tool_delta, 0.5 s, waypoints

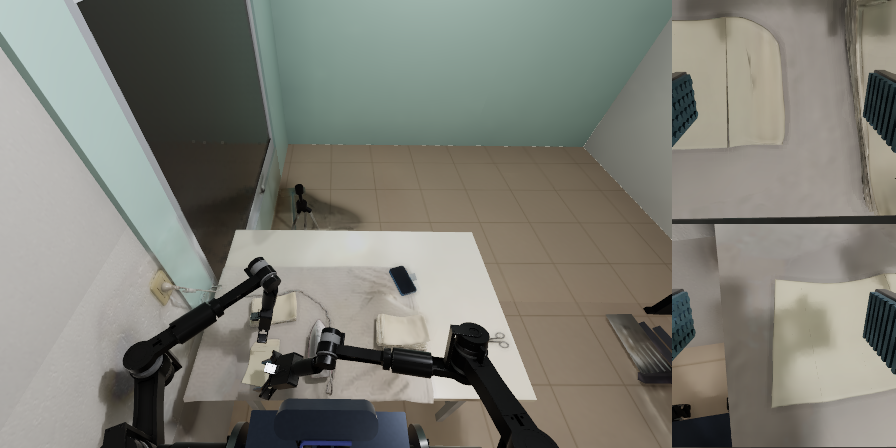R -260 1156 351, -68 73 12, 16 -1 99, 80. L -278 1166 521, -24 97 0, -1 -1 100, 81. Camera 1257, 0 73 68, 100 0 0

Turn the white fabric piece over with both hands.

R487500518501500501478 L490499517500499500475
